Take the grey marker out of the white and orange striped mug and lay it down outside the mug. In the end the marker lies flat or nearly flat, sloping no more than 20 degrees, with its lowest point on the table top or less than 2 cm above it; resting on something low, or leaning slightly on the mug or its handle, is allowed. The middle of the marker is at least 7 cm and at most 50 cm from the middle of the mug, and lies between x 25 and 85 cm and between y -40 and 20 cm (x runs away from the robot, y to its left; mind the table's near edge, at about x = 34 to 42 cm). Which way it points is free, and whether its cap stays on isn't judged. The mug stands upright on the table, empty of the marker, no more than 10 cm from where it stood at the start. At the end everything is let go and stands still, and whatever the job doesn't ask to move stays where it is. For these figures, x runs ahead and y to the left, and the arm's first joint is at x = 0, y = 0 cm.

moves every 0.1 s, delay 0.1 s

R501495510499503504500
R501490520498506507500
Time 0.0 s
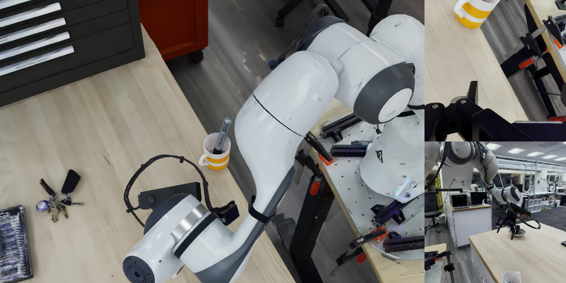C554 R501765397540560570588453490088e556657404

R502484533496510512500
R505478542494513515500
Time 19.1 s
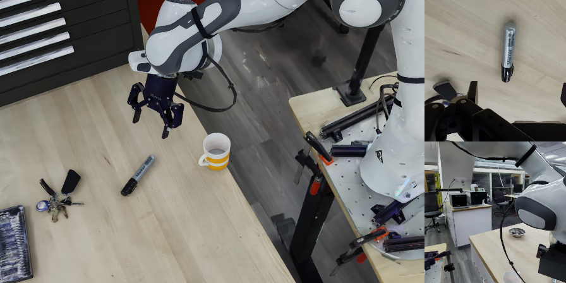C554 R457769452475588461584500446088e565643447

R498503502
R498503501
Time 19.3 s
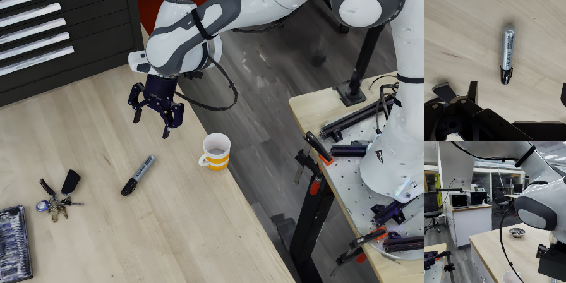C554 R458769452476589461584500446088e565643447

R497503501
R497502501
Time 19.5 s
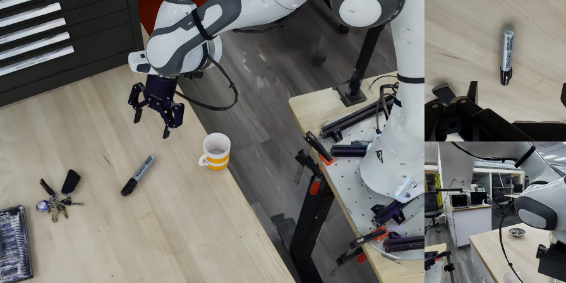C554 R458769452476589461584500446088e565643447

R497501501
R496500501
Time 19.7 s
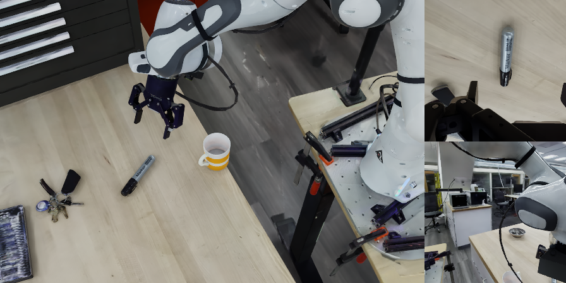C554 R458770452476589461584499446088e564643447

R496500501
R496500501
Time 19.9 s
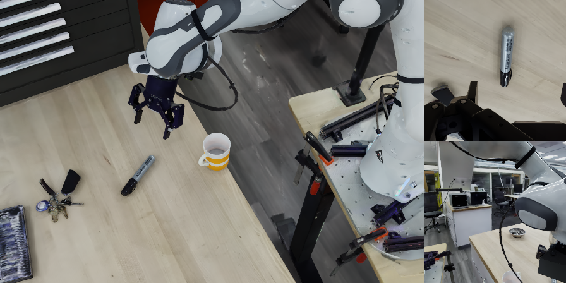C554 R458770452476589461584499446088e564643447

R497500501
hold
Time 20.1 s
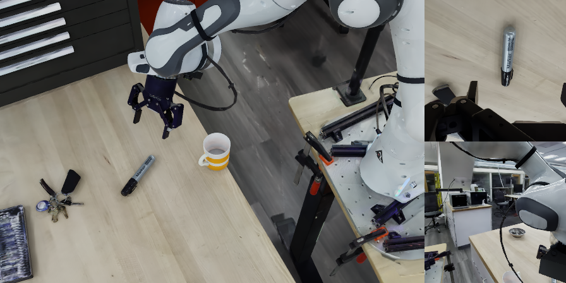C554 R457770452476589461584500446088e564643447

hold
hold
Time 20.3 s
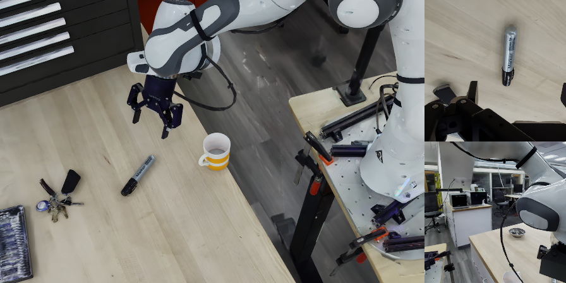C554 R457770452476589462584500446088e564643447

hold
hold
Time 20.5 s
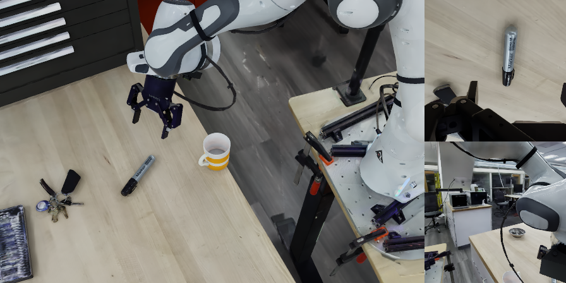C554 R457770452476589462584500446088e564643447

hold
hold
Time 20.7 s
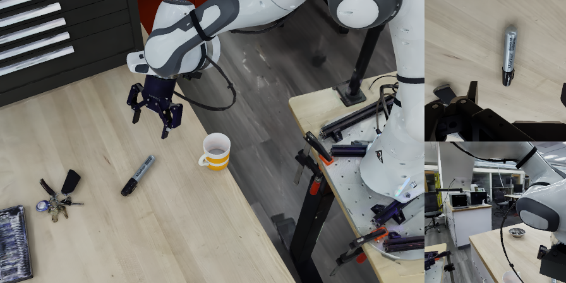C554 R457770452476589462584500446088e564643447

hold
hold
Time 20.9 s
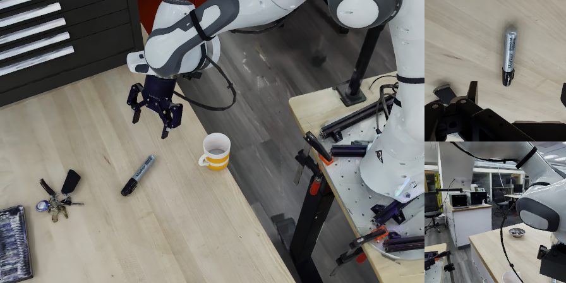C554 R457770452476589462584500446088e564643447

hold
hold
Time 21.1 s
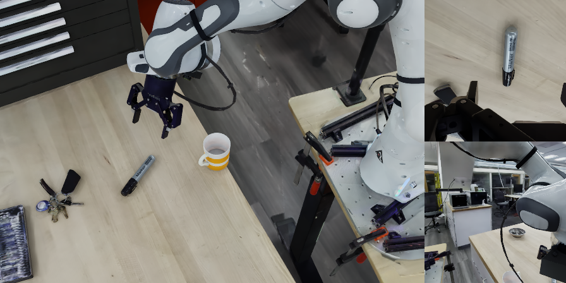C554 R457770452476589462584500446088e564643447

hold
hold
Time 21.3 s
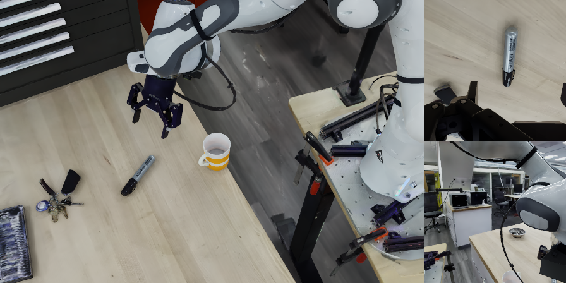C554 R457770452476589462584500446088e564643447

hold
hold
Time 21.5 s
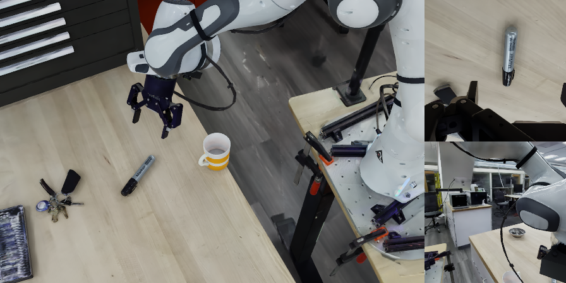C554 R457770452476589461584500446088e564643447

done
